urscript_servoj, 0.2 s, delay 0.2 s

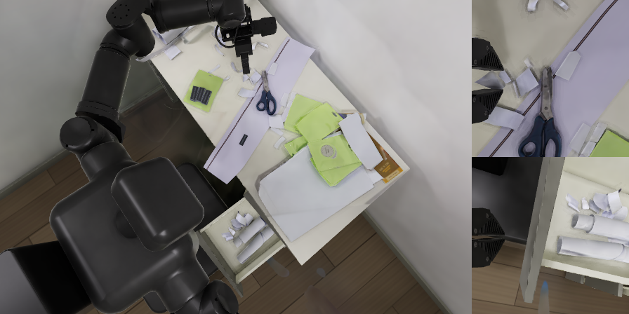R joints 157 -107 -33 -107 -57 -48 -38, -69 -325 -192, 25 24 -94, 25 -95 -17, 4. L joints 88 134 97 -75 70 89 -21, 526 297 74, 5 -11 -99, -51 -86 6, 25. Camera 175 -107 997, 12 16 -98, 80 -60 0
servoj([2.7414, -1.8681, -0.5688, -1.8596, -0.9869, -0.8380, -0.6617]) # right
rq_move(247) # right
servoj([1.5274, 2.3319, 1.6976, -1.3103, 1.2206, 1.5467, -0.3682]) # left
rq_move(195) # left

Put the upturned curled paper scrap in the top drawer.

servoj([1.6006, 2.2807, 1.7597, -1.5350, 1.9308, 1.4770, 0.2864]) # left
rq_move(236) # left
